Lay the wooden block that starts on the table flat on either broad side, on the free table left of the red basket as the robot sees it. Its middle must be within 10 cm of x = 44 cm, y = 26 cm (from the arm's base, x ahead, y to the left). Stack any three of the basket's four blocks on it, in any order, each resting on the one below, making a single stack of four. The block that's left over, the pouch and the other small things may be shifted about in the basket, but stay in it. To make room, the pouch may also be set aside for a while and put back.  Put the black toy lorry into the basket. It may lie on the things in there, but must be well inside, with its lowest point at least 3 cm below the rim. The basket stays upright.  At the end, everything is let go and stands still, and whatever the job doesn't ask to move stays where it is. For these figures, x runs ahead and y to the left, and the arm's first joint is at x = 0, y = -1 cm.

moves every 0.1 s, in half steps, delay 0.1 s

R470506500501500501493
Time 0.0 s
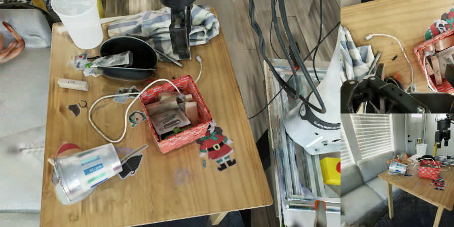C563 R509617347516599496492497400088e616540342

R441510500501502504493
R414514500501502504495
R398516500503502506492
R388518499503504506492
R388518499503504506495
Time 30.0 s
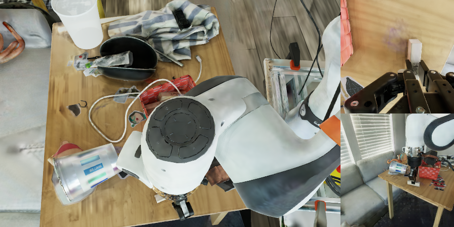C563 R501654279497600505540506409015e597541334

R509484489549504518490
R508490488550506520490
R503496489551506521490
R499502490551508521490
R499504490551508521490
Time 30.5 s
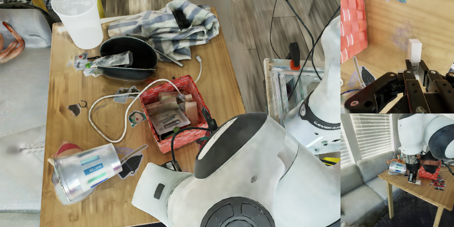C563 R503651279484592535538539416015e595542329

R498506489551508521490
R498506489553506523490
R496508487553506523490
R498510486551506524490
R498514486535506517490
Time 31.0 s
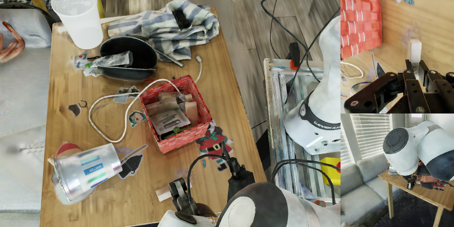C563 R503652279473573563530568433015e587546321

R498518486521506511490
R498514491510506508490
R497504497505504506490
R502500496504504504490
R503500497504504504490
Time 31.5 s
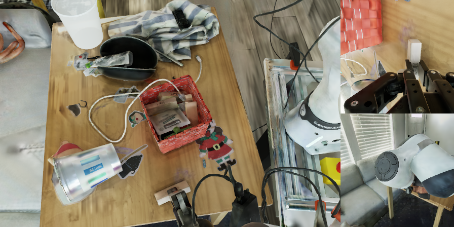C563 R502654278472567568528574439015e582549316

R503500497504504504490
R503500497504504504490
R503500497504504504490
R504500496
R503500494
hold
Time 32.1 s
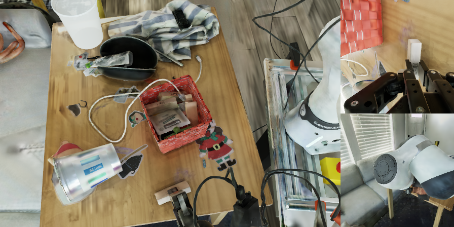C563 R503654277472566570525575439015e581550315

hold
hold
hold
hold
hold
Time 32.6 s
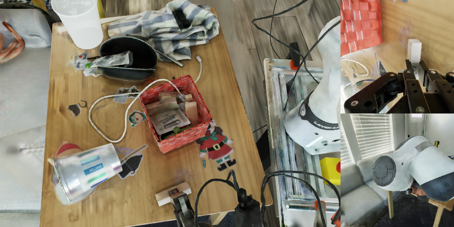C563 R503654277472565570525576440015e581550314

hold
hold
R500500500499498499514
R500500500499498499510
R500500500499498499510
hold
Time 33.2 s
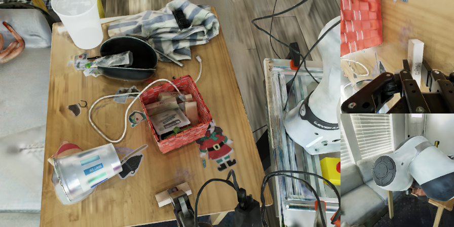C563 R503654277472565570525576440024e581550314

hold
hold
hold
hold
hold
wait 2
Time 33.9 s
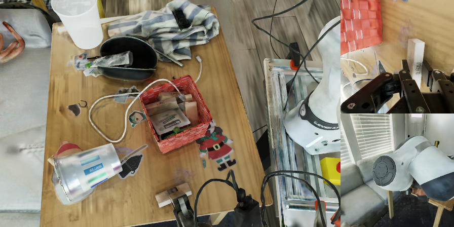C563 R503655277471566570525575440024e581550314

R501498504
R501498504
R503498503
R503500503
R503500503
R503502503
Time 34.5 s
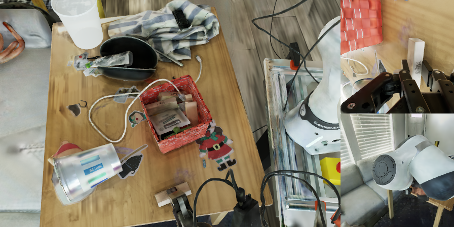C563 R502654277471566570526575439024e581550314

R503502503
hold
hold
hold
hold
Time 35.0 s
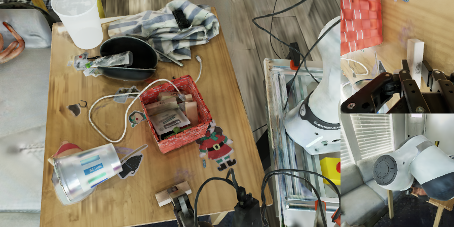C563 R503654277471566570526575440024e582550315

R507488483
R515478465
R519464453
R525454445497502500500
R517424480482506498500
R506400519465508494500
R491384559452508492500
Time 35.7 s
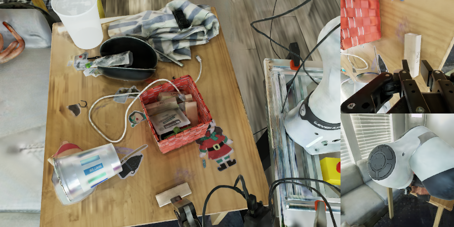C563 R505648271471569566525572435024e585548317

R483378586442506493500
R483404610446504494500
R488434621452504495500
R491474630459502496500
R488502632463502495500
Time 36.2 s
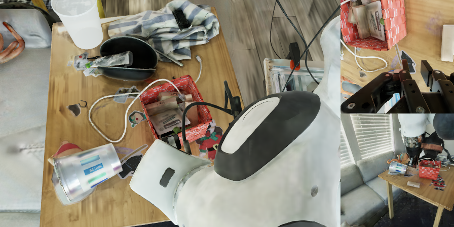C563 R498628291476589539524544414024e605541336

R483516634466502495500
R480518634468502494500
R481524622469500496500
R480530609472500496500
R484550584482500498500
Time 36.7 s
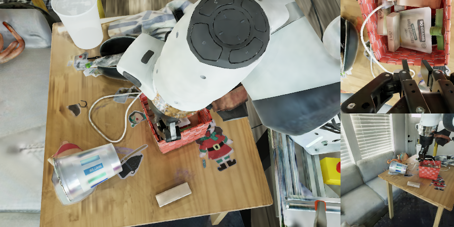C563 R492630318478596520524525406024e615540346

R487566563490500498500
R494554529
R497536506
R493516495
R492508494
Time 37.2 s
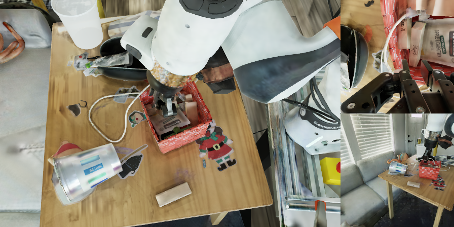C563 R492638326478596515523520405024e616541348

R490504495
R490506495
R490504495
R490504495
R490500495
R493498495
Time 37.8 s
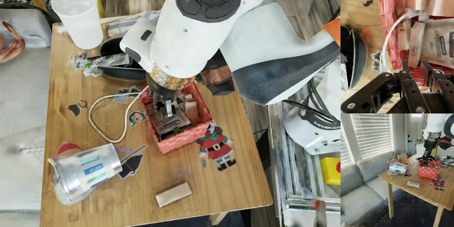C563 R491639326479596515524520405024e615540348

R496496498
hold
hold
R504498502
R506500503
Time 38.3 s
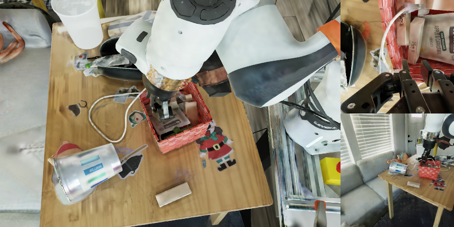C563 R490639325479596515524520405024e614540347

R506500503
R506500503
R506500503
R504500502
R504498502
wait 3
R500512503
R498522507
R500530508
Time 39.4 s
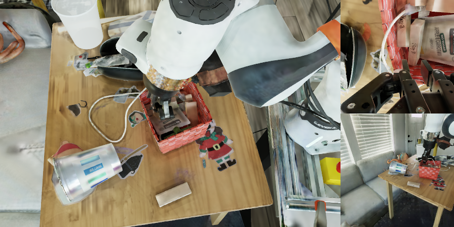C563 R491639326480597516524521405024e614540347

R498536507
R496538501
R493534498
R490532498
R490532498497498503500
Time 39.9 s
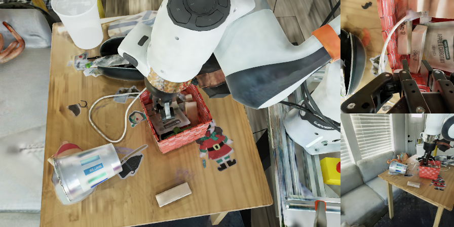C563 R491643326481597516524520405024e613540346

R492528500
R490524498493500501500
R490522498489500502500
R490520498484502501500
R490520498484502501500
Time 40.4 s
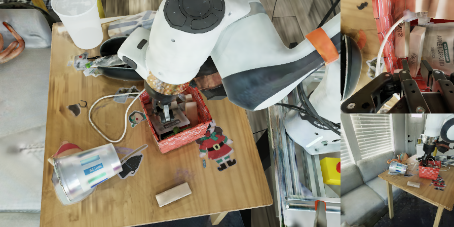C563 R491645326482597514524518404024e611540346

R492518500489500502500
R492516500493500504500
R493516498
R493514498
R493514498
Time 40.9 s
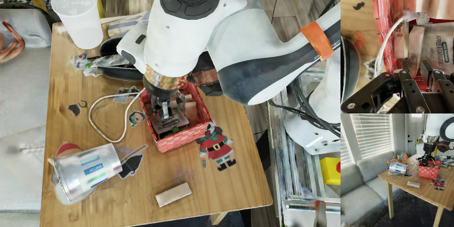C563 R491646326483598509523513403024e611540347

R494512497
R497510497
R499506496
R499504496
R500502497
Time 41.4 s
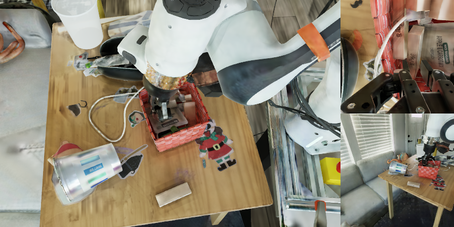C563 R490647326481598508523512403024e611540347

hold
hold
R500502497501500499476
R500500497501500499476
R500500497501500499480
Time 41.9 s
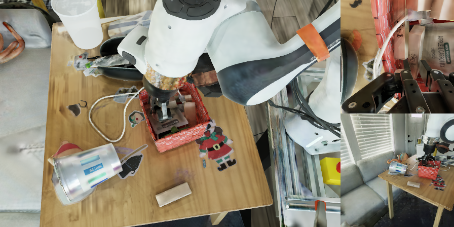C563 R490647326481598507523512403018e610540347

R500500500501500499482
R500500500501500499482
R500500500501500499482
hold
hold
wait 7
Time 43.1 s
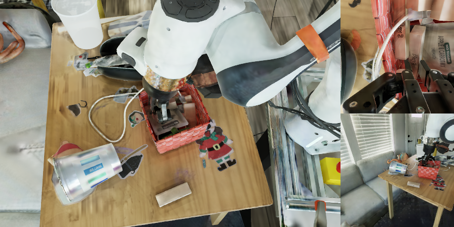C563 R490648326482598508523512403018e610540347

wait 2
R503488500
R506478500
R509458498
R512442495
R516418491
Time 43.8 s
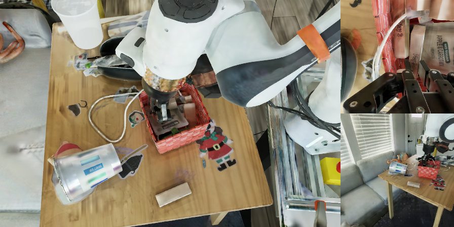C563 R490646325483598509524513404017e611540347

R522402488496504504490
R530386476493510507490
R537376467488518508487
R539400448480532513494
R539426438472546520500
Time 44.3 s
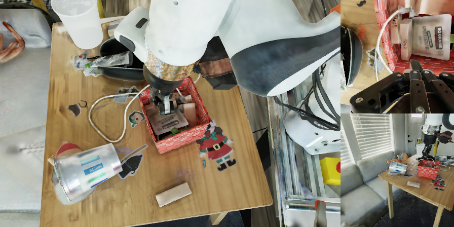C563 R493631321481598509520513403000e617541348

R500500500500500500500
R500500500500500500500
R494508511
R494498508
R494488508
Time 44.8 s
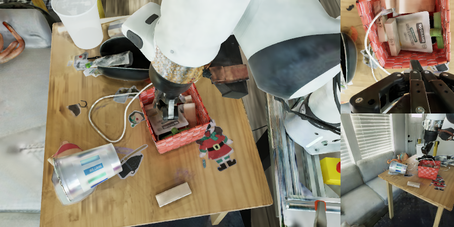C563 R494627317480598508513511401000e620541348

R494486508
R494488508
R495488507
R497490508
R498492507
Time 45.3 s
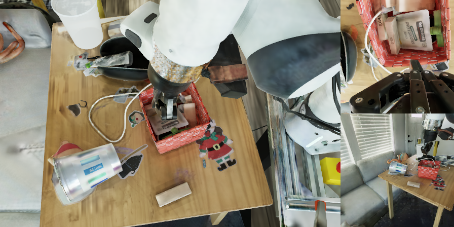C563 R494626317479598508513510401000e620541348

R501496507
R503496503
hold
hold
R504502499
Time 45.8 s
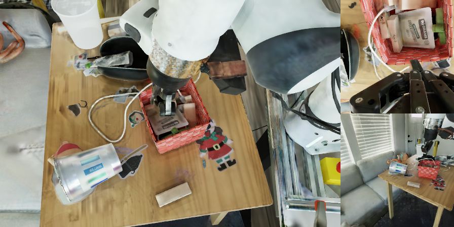C563 R493625318478597507512510401000e620541349

R504504499
R504506499
R504506499
R504504499
hold
hold
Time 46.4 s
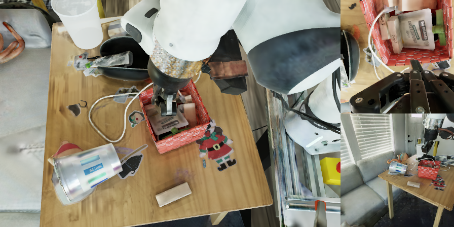C563 R494626318479597507512510401000e621541349

hold
hold
hold
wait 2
R491514514507490499515
R483528526516480499515
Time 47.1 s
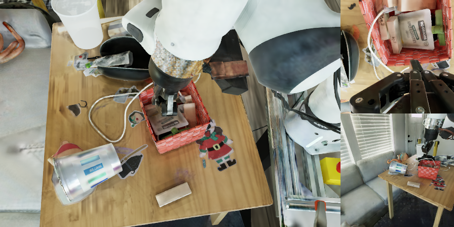C563 R494626318478597507513510401004e621541349

R478538536520476498526
R474544540521476500517
R473542538521480500514
R476536530517486501508
R479530524511492501500
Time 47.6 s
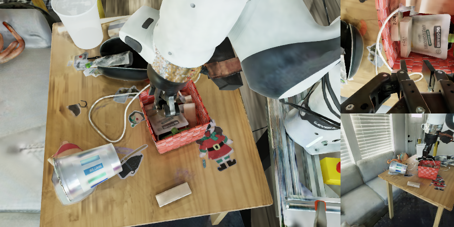C563 R492632322478597512526518405030e619541348

R482526519508496500500
R484524518508498500500
R484522518507498502500
R484522518507498502500
R484520518506498500500
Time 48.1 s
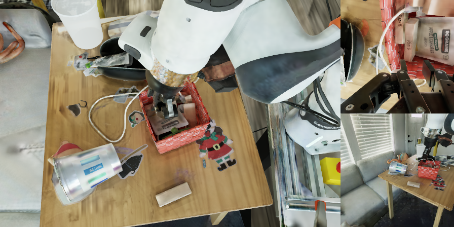C563 R491636323477597513527519406030e617541347

R485516516506498500500
R485510513506500500500
R487506512506500500500
R488504511506500500500
R488504511506500500500
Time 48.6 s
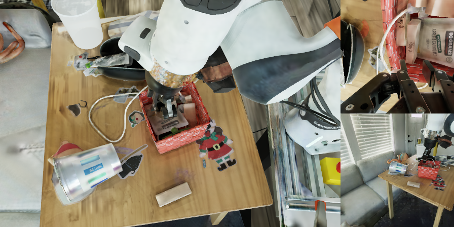C563 R491637324478597513527519406030e616541347

R488504511506500500500
R487504509506500500500
R488502505
R490500501
R492496500
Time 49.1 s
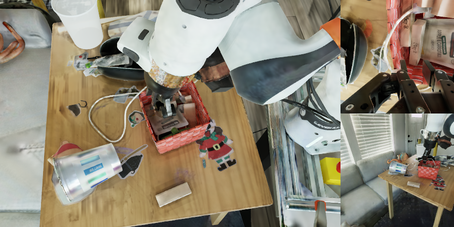C563 R490638326478596515528521406030e615540347

R496496498
R499496499
hold
hold
hold
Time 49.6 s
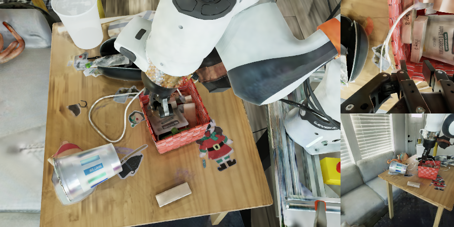C563 R489638326477596515528521406030e614540347

hold
hold
hold
hold
hold
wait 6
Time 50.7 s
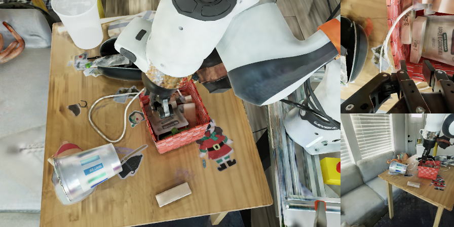C563 R489638326478596515528521406029e614540347

hold
R501514499500500497500
R501526499502500493500
R501530499500500492500
R500536497500500492500
R497534497
R496528496
R495524494
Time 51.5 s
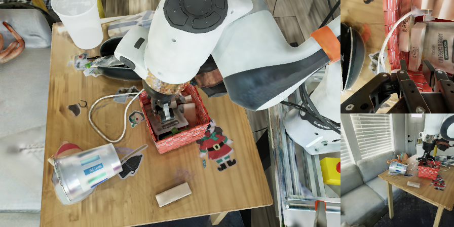C563 R491643326482597517528522407029e612540346

R493524495
R493522495
R492522494493500501500
R490520492489500499500
R490520492483500499500
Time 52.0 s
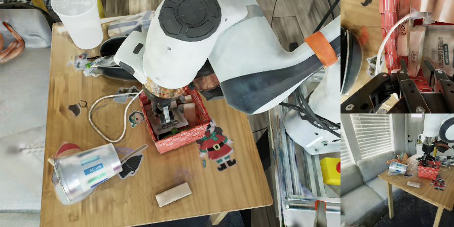C563 R491645326483597517528521407029e610540345

R492520491480502499500
R492518491483500499500
R493514493486498499500
R493512493490496501500
R492512491492494500500
